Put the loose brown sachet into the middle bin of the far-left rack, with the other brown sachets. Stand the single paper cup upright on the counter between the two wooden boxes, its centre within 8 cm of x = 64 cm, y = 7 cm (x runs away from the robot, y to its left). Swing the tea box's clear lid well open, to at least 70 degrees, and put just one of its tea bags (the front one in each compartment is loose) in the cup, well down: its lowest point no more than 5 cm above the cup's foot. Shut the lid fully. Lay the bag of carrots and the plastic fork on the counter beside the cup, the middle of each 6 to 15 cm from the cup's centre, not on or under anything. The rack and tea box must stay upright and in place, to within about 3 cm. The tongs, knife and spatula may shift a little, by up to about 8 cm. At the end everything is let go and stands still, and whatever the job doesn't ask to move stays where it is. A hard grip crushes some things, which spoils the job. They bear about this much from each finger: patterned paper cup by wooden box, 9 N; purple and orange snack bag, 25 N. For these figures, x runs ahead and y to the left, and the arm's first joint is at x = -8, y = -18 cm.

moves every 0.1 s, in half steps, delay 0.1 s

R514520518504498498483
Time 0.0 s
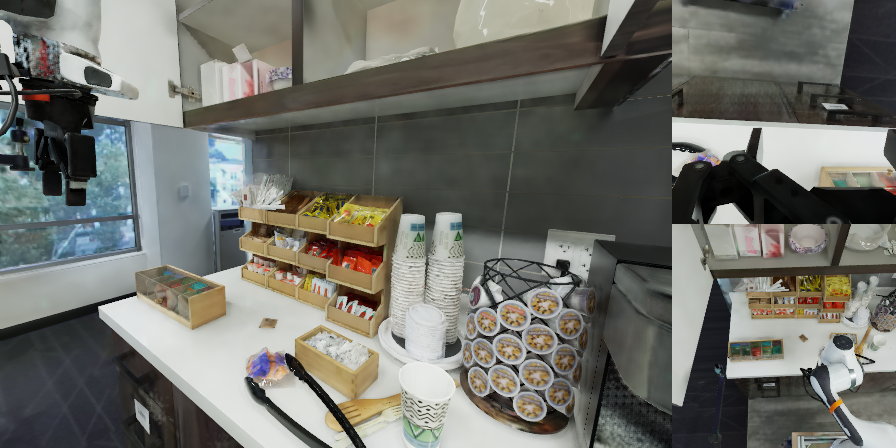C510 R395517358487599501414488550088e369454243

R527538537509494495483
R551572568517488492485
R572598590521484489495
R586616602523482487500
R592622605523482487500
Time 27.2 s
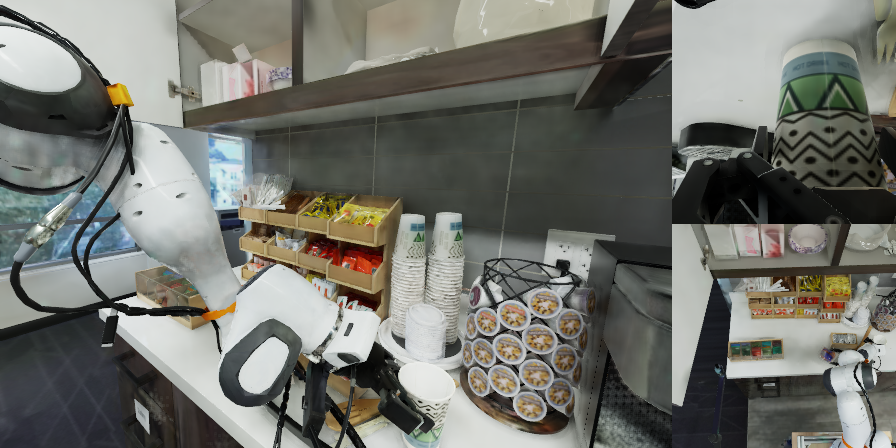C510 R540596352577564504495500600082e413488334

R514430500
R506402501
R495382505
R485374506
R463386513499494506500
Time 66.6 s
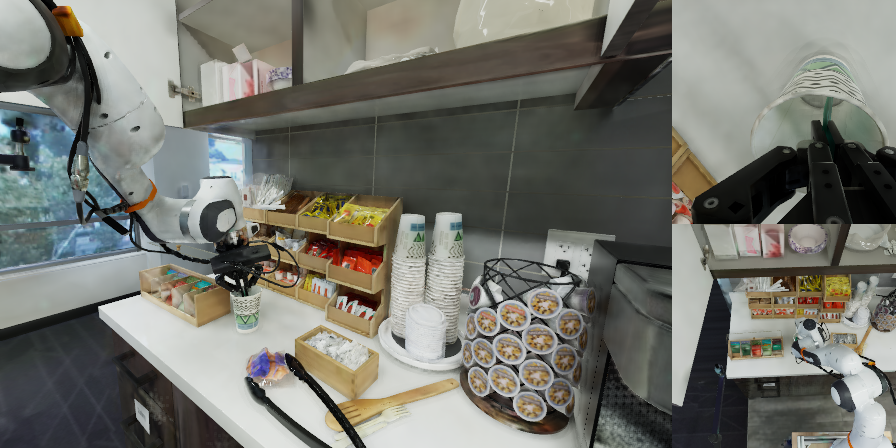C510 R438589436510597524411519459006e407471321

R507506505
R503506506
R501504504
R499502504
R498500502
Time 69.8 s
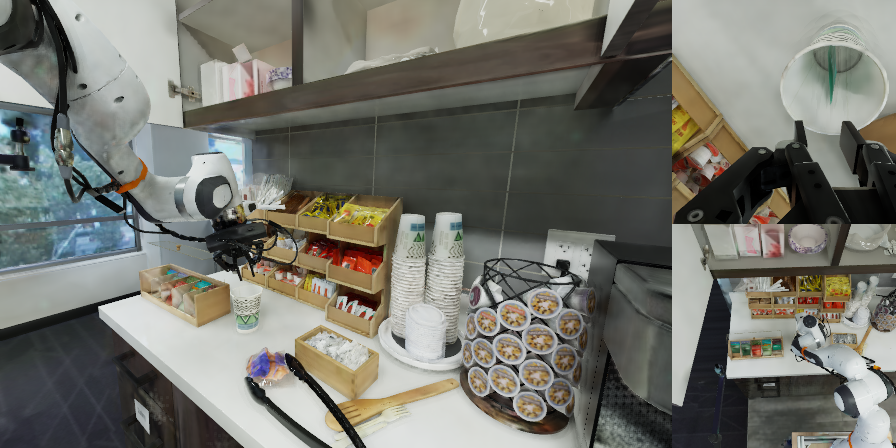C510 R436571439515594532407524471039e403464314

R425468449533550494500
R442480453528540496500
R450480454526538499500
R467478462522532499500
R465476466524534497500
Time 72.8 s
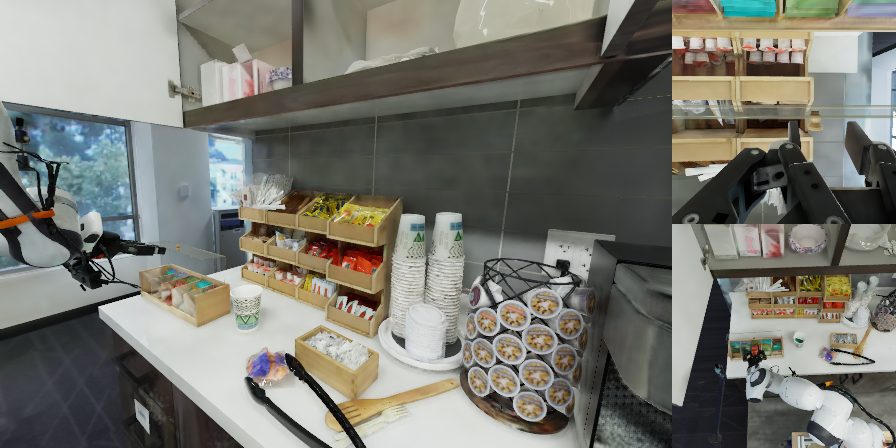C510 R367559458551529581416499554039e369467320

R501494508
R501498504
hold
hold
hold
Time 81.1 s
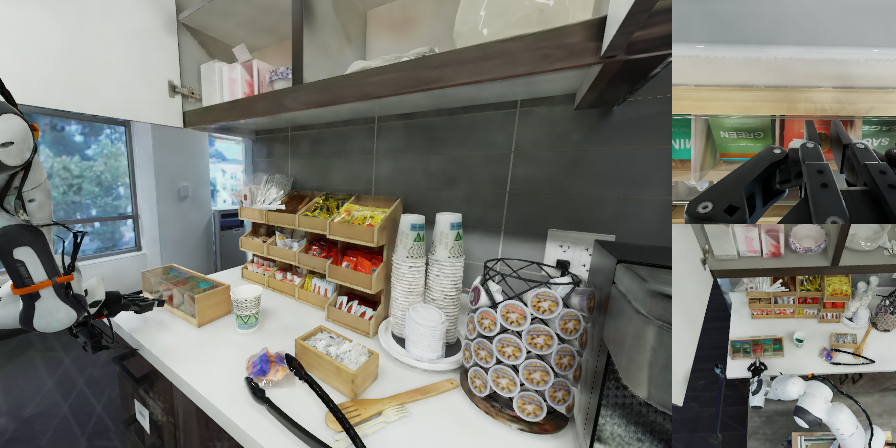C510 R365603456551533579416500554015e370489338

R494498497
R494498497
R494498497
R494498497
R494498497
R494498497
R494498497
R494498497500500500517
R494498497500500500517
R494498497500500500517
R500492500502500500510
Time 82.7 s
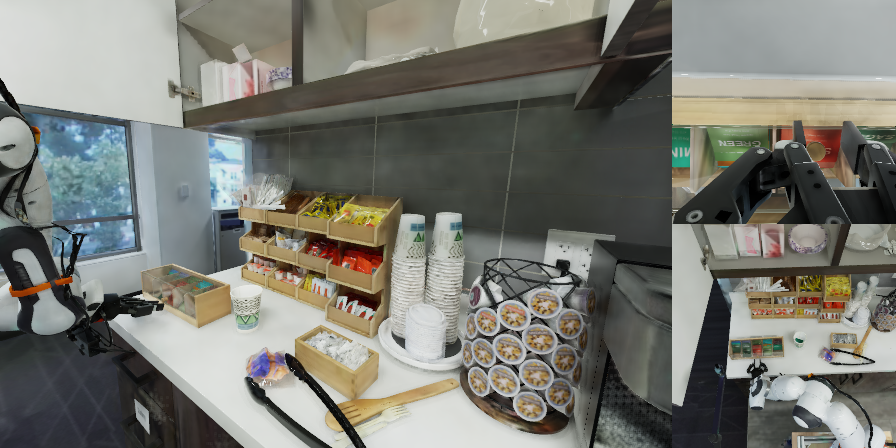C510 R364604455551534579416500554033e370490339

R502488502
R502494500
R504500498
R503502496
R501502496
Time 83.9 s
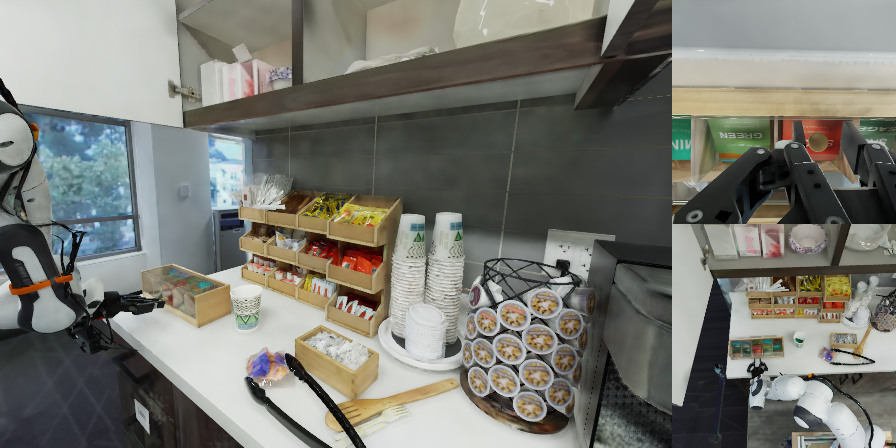C510 R364603455551533579416500554033e369489338

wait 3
R492494485
R480486470
R479472442496502502468
R482458420493504507468
R528438400480512521470
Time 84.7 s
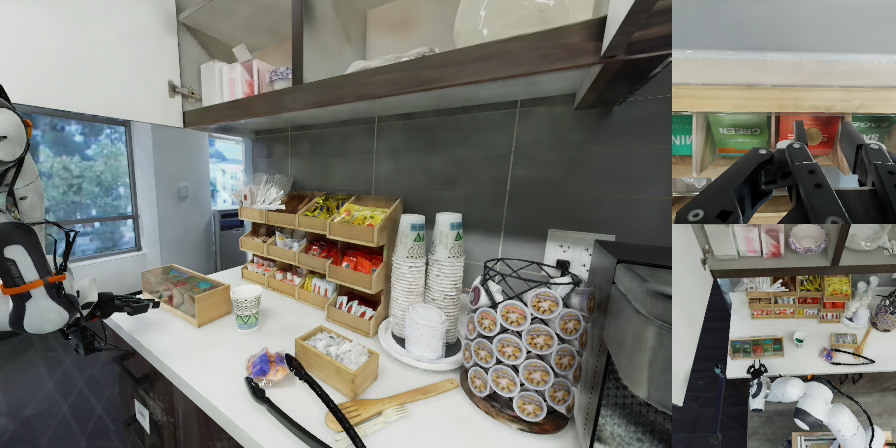C510 R361601451550533580415500553021e370484334

R574422388470518532479
R610414383459522542489
R632408380455522544500
R638416382455518542500
R636428382459516540500
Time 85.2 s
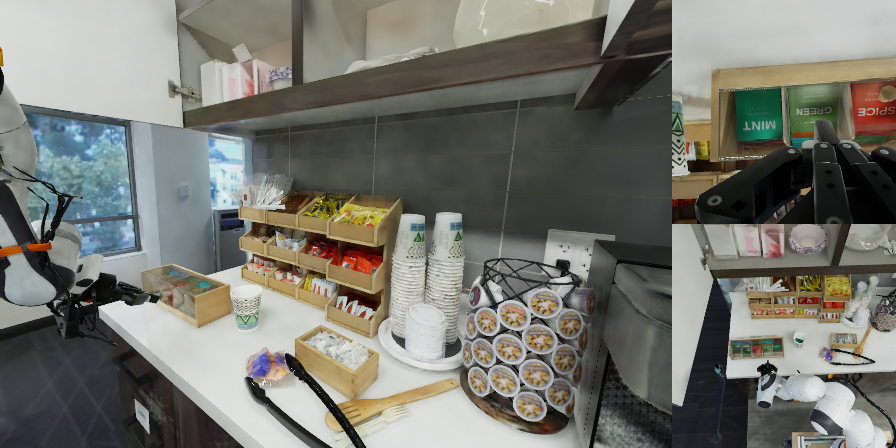C510 R380588433550559564424494565000e380466319

R637448386462514537500
R637462392464512537500
R641476401468510534500
R644482409470510534500
R647486417474508532500
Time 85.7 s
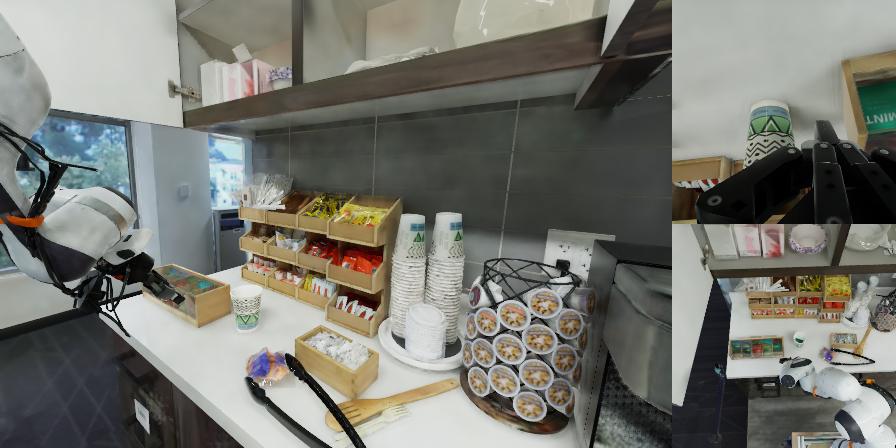C510 R409583413541581542434495575000e391455302

R647488423476508531500
R648488427478506531500
R650488428480506531500
R652486430479506529500
R659486431479506529500
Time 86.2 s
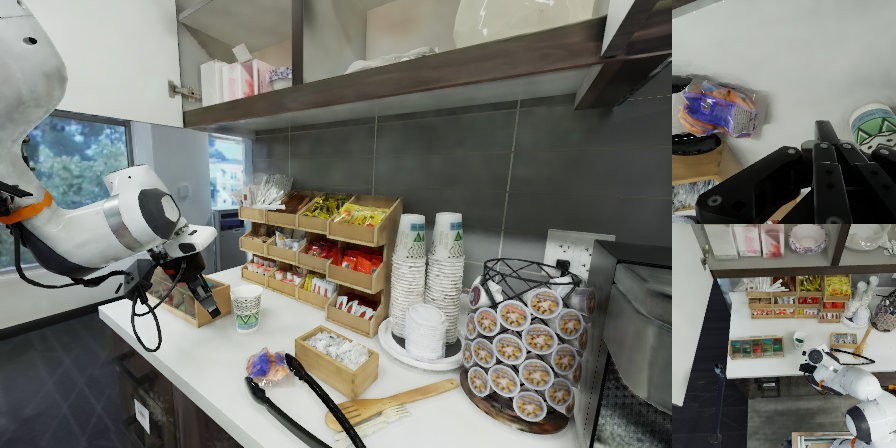C510 R439583397526594523442496582000e397453294

R661488431479506527500
R661486437479506527500
R647502451481506525500
R633520465483504522500
R599560485488502518500
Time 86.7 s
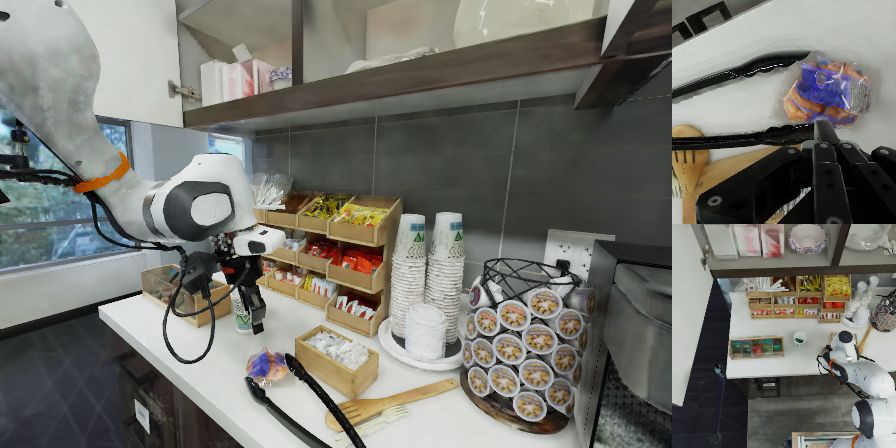C510 R467582379513599507449500586000e403454294

R572590499494500513500
R546596512497498510500
R533586520501496506500
R526554529504496503500
R524526531508496501500
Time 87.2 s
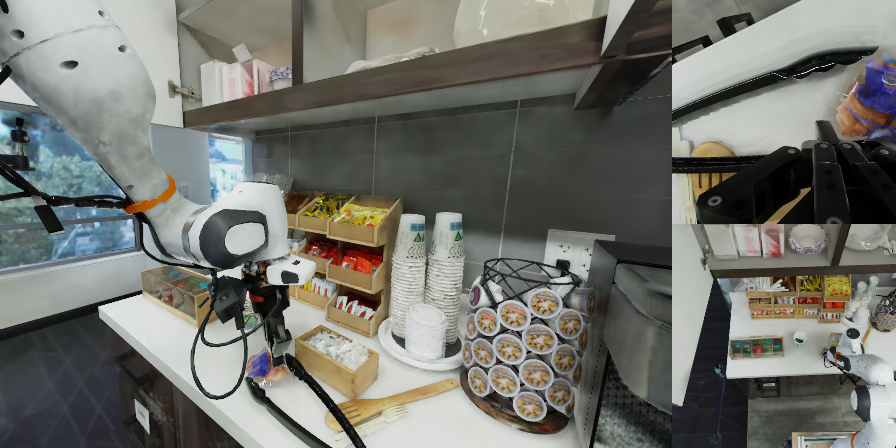C510 R474597374508600501450503587000e411458300

R524506531508498501500
R522496531508498501500
R522496529508498501500
R520498528508498501500
R517500524506498501500
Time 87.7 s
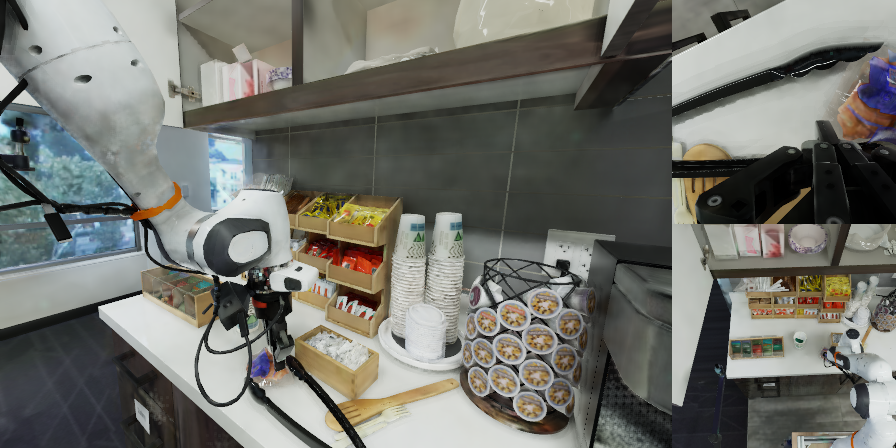C510 R476597376508600503450501586000e412460302

R510504517
R504506512
R499504508
R496502502
hold
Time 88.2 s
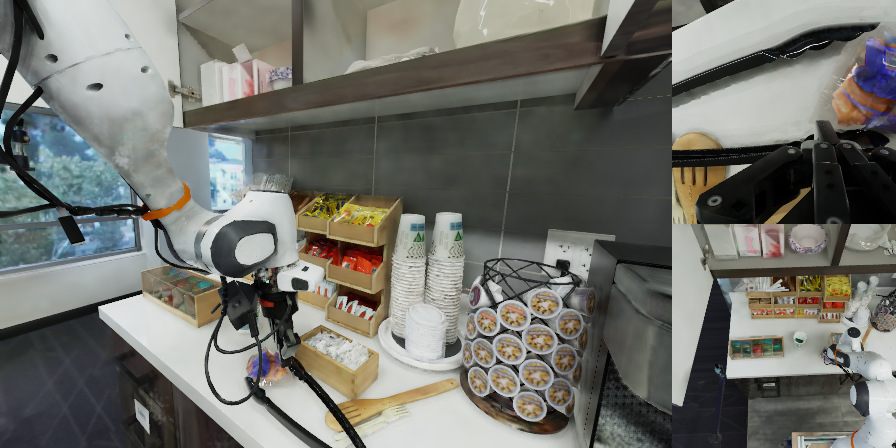C510 R477598378507600505449500586000e414461303

R498496498
R499496496
R499496496
R499496496
R498496498
R498496498
R498496498
R498496498
R499510494
R500524488
R501548480
R503572473
R496572484
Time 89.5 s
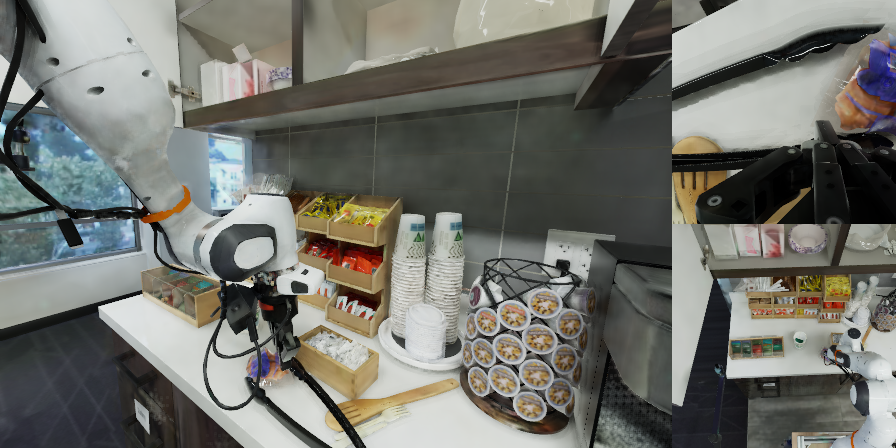C510 R477601377507600505449499586000e415462304

R488564498
R478542519
R470524532
R465514541
R464510547
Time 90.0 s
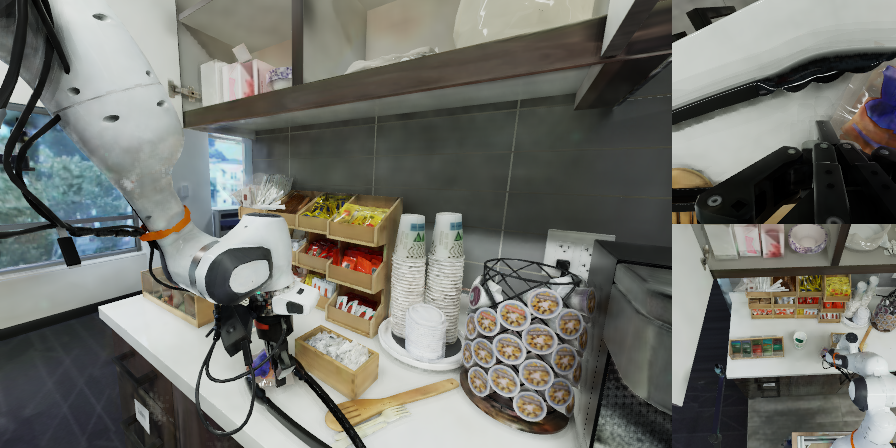C510 R473608378506600505448499586000e416464307

R464510547
R466512547
R467512544
R469514544
R469514544
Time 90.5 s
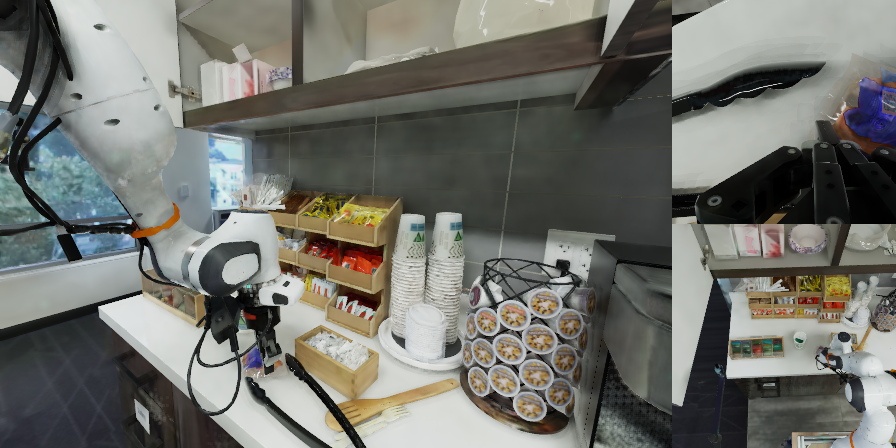C510 R465607387506600507449497586000e414465310

R469516544494500497500
R469516542494500497500
R467516542494502499500
R474514534494502499500
R481514527492502499500e487516528
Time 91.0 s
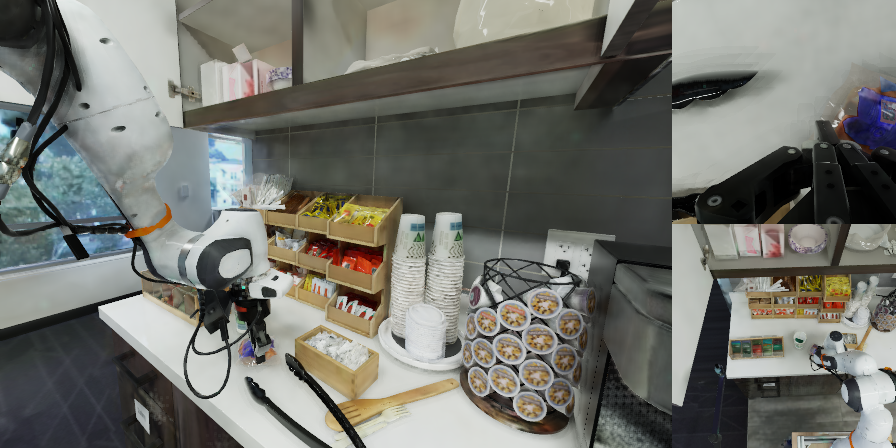C510 R459607395506599508448496586000e412466312

R492514515492502497500e491514523
R499514506492502497500
R502514500494502499500
R506512497494502499500
R507512495494502499500
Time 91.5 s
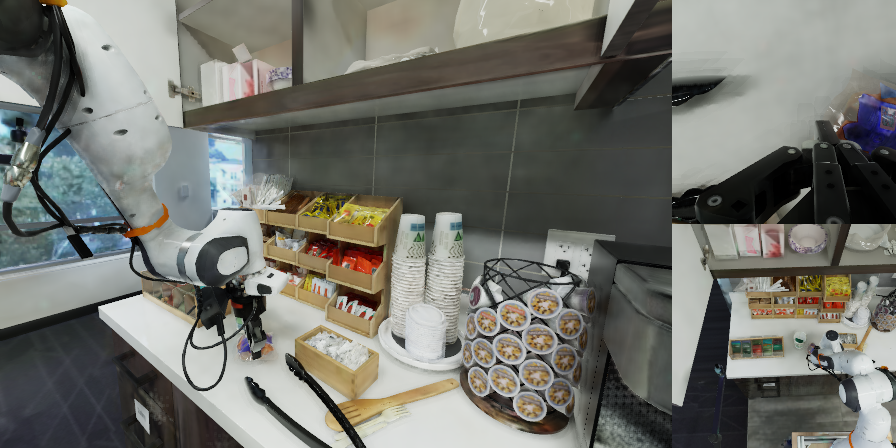C510 R457608397506600507448497585000e411467314

R508512497494502499500
R506510497494502499500
R504508499
R502504502
hold
hold
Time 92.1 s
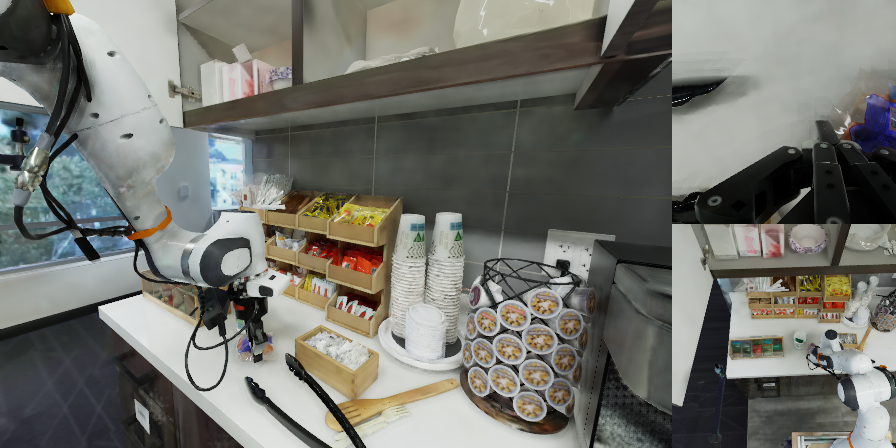C510 R457609397507600505449499586000e412468315

hold
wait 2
R501478494
R503460492
R510426483
R517396476
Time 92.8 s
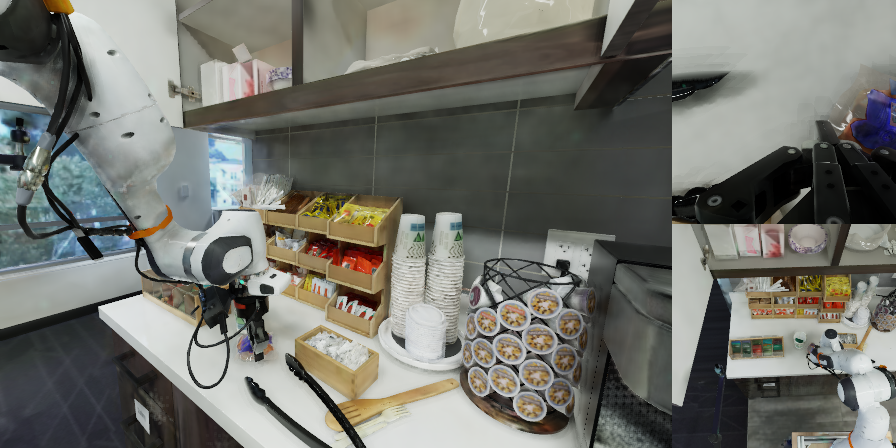C510 R458607397507600504449500586000e411467314

R535392461
R554398451500498502500
R580426435499498504500
R597450425499500506500
R609468426501500510500
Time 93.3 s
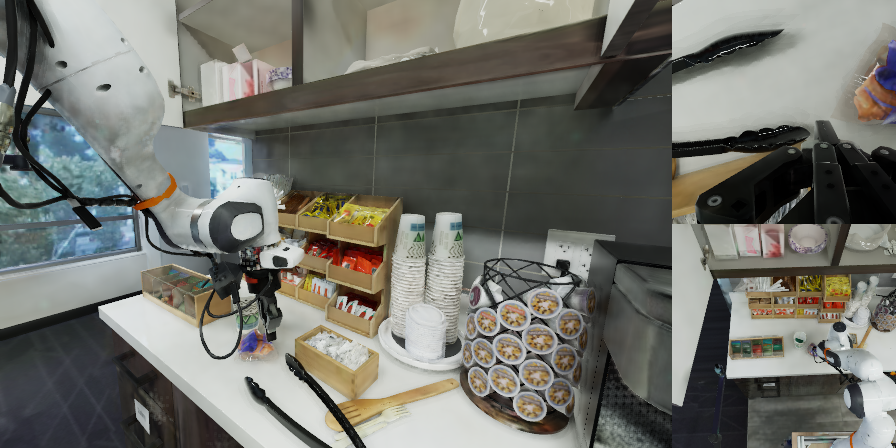C510 R471591389509600502451503587000e411461306

R614478429501500510500
R614478433502498512500
R613480439501498510500
R616484445504498512500
R618488449504500512500
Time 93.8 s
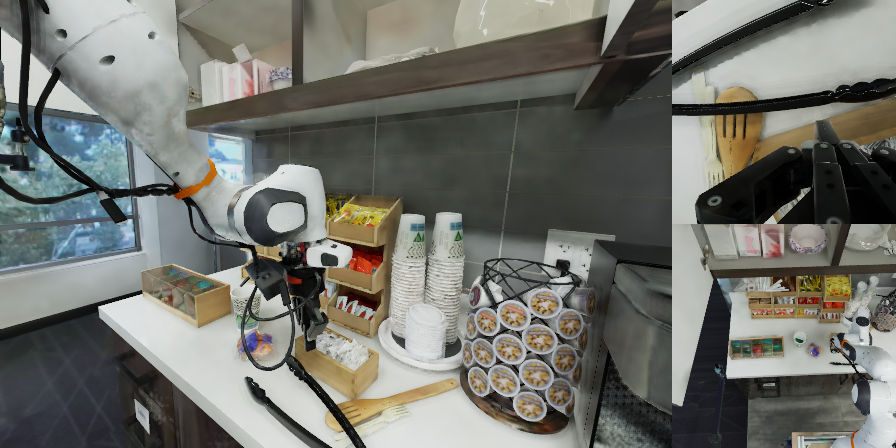C510 R494586373506600499453503588000e417462302

R617498455504500512500
R616506461503498510500
R610526474503498510500
R603544485505498507500
R593568500507496507500
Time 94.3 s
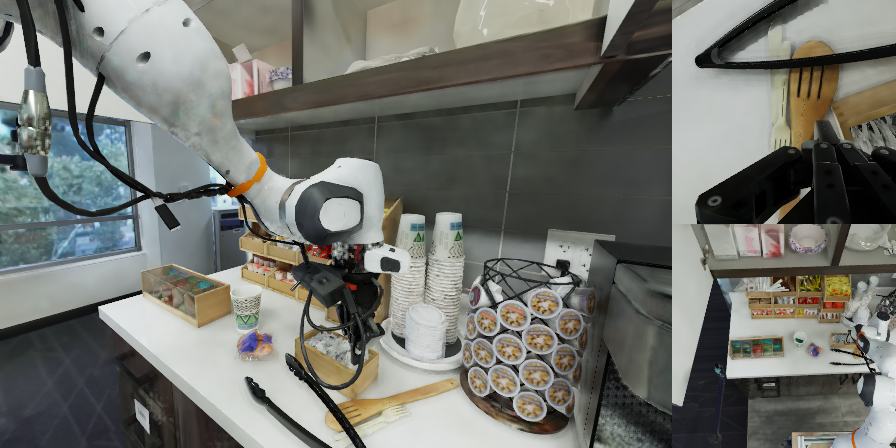C510 R516586362503600497455504589000e426468303

R586588509507496507500
R569584515507496505500
R557574519507496505500
R537546521508496503500
R525522523510496503500
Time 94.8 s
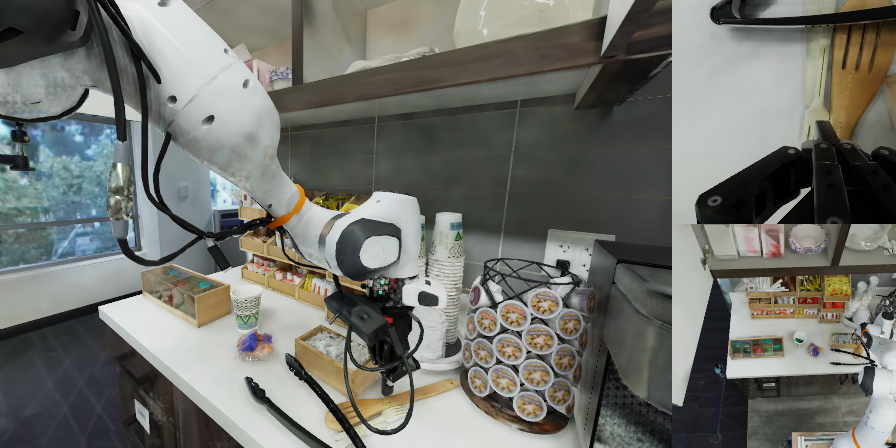C510 R527599361501600496454504589000e435477307

R515506520510498503500
R508500517510498503500
R504500514510498503500
R502502512509498505500
R501504508508498503500
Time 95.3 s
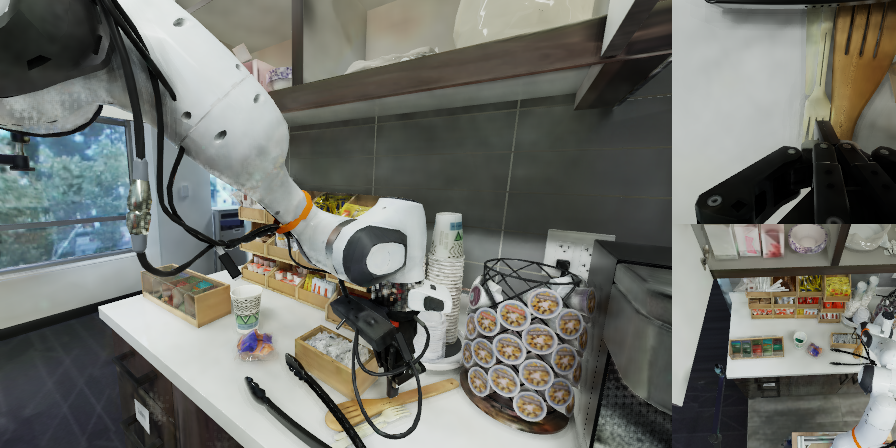C510 R529600362501600498454502589000e437480308

R501504506506498501500
R501504506
R501502506
R501500506
R502500504
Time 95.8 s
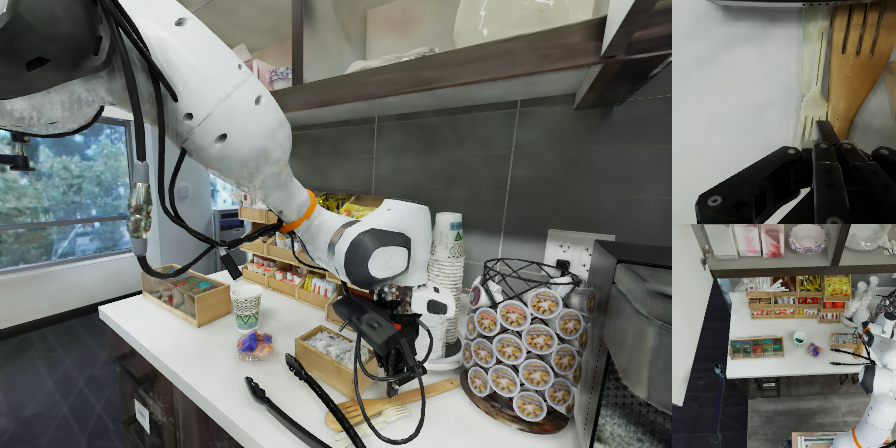C510 R529600363499600500453500588000e438480307

hold
hold
hold
hold
hold
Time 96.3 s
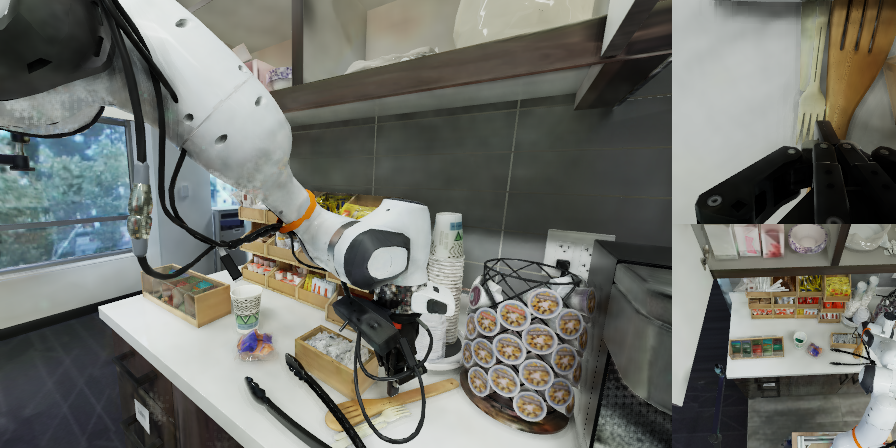C510 R529600363500600501453499588000e438481307

hold
R493526493498506500500
R490552487498512500500
R490562487498514500500
R490560487498512500500
R497546490500510500500
R499532492500506500500
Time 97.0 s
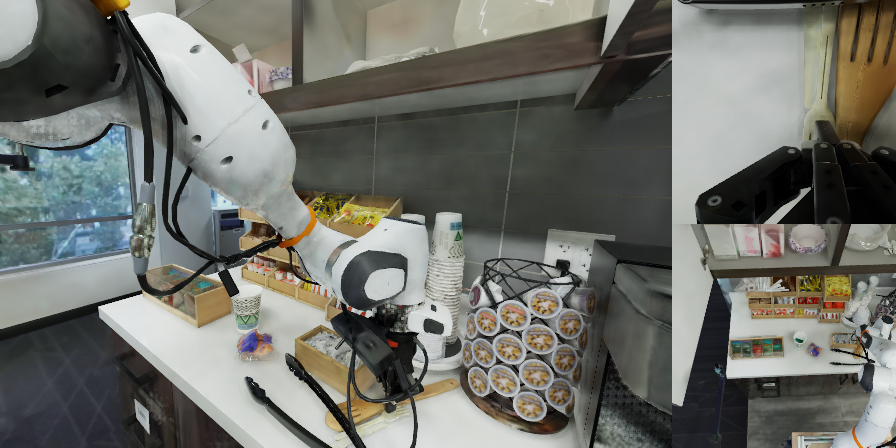C510 R528610362500600500456500590000e440483308

R509516489
R514514482
R519516477
R523518475
R520518481
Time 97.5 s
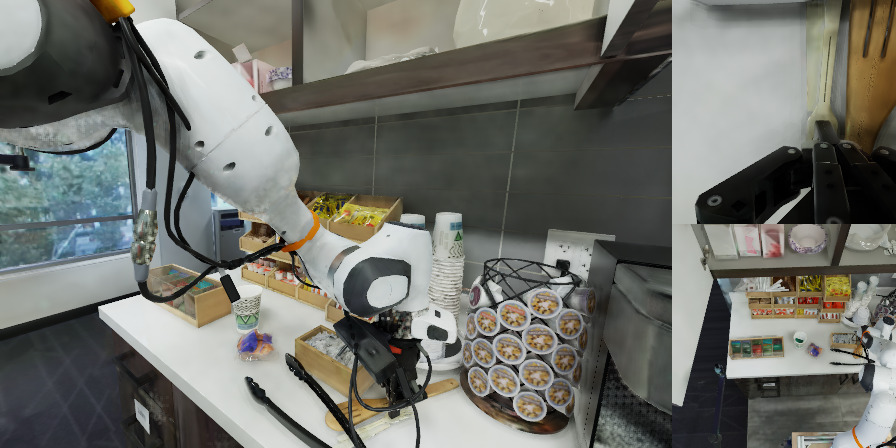C510 R531609360500600501458499591000e441484308

R514508486
R509496491
R503490496496500502537
R500486498496500502537
R498486500496500502535
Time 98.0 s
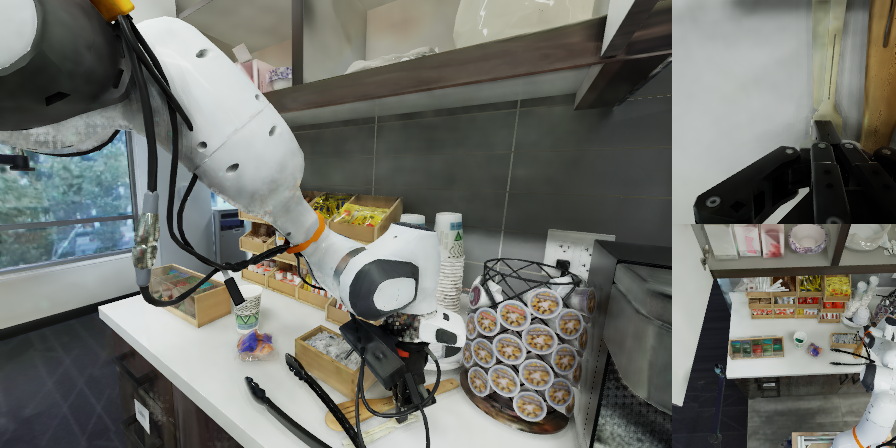C510 R533609359501600502459499591011e442485307

R496488499496500502526
R494490497496500502517
R494492497497500504509
R494492497
R494492497
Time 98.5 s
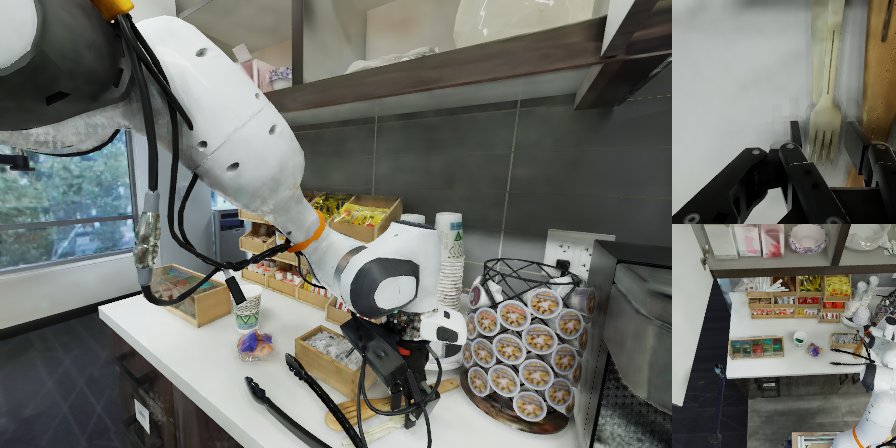C510 R533609359501600502459499591038e442485307

R496492497
R498494496
R498496496
hold
hold
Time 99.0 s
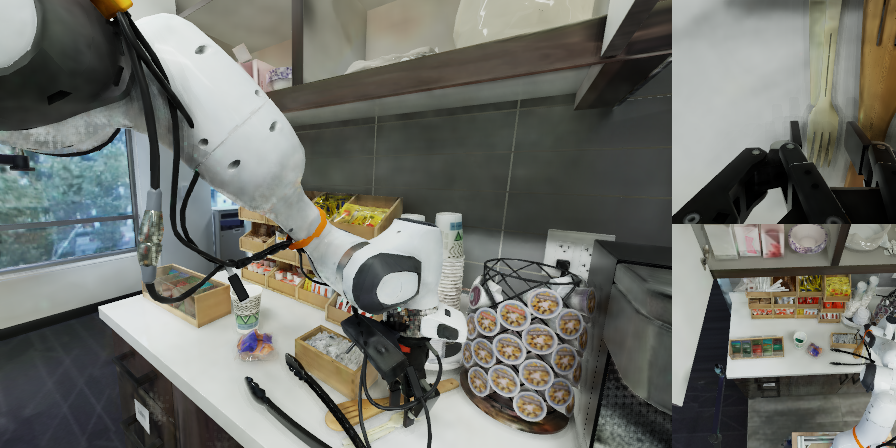C510 R532608359499600501459499591038e442485307

hold
hold
hold
hold
hold
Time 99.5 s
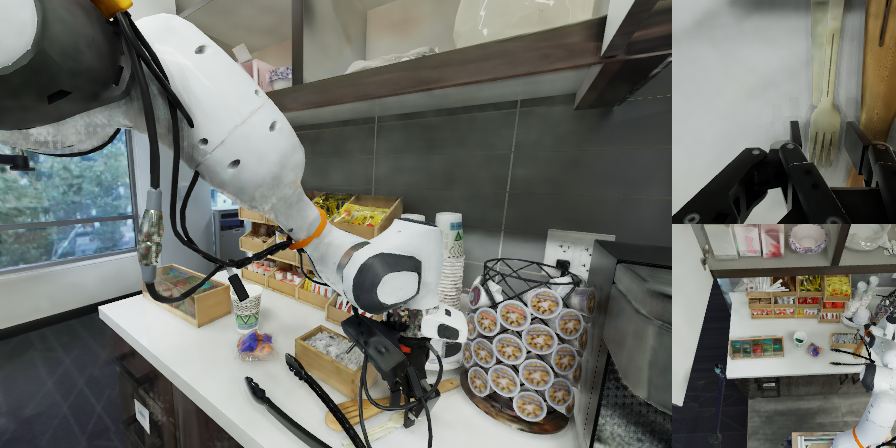C510 R533608359499600500458500591038e441485307

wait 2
R498506500
R496512501
R496516502
R494520503
R494526503
R497528504
R501526504
R502520504
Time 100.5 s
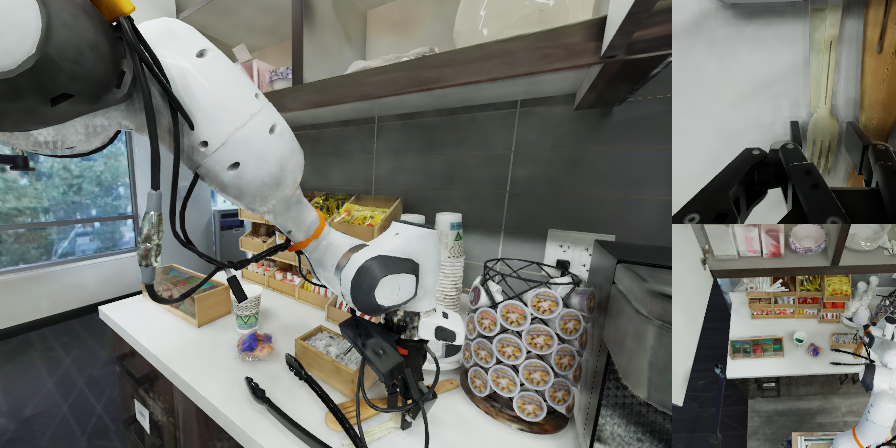C510 R531609359498600499458500591038e441485308

R505516505
R505514505
R505514505
R507514505
R505510505
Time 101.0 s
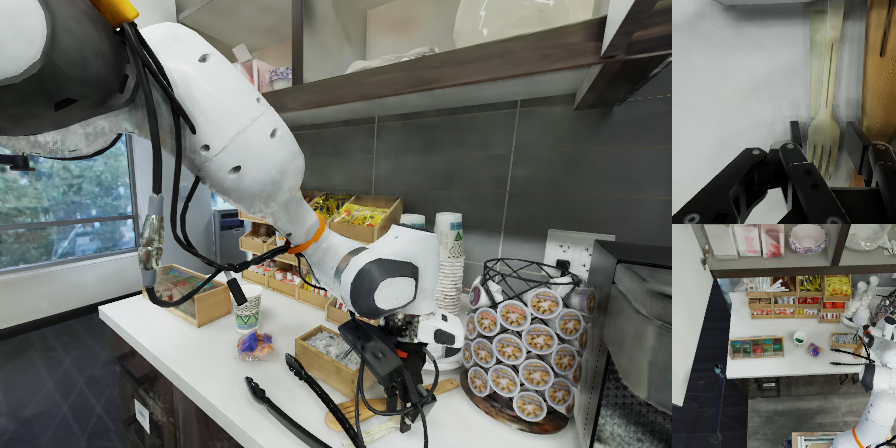C510 R531611359499600500458500591038e442485308

R502506504
R501502504
hold
hold
hold
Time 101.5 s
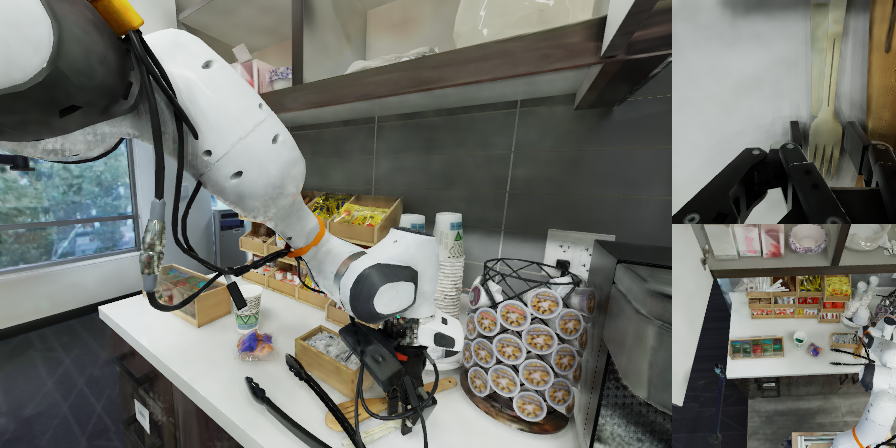C510 R532612359500600500459500591038e442486308

R498500502500500500463
R498500502500500500463
R498500500500500500465
R499502496500500500474
R499502496500500500477
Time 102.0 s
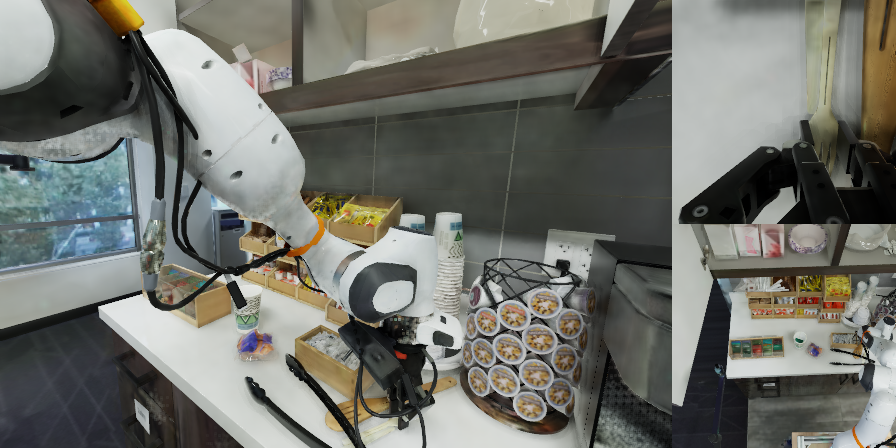C510 R532611360500600500459500591023e442486308

R499502496500500500477
R499502496500500500477
R499502496
R499502496
R499502496
R499502496
R508500499
R518498502
R537498509
R552498516
R559498523
R547500520
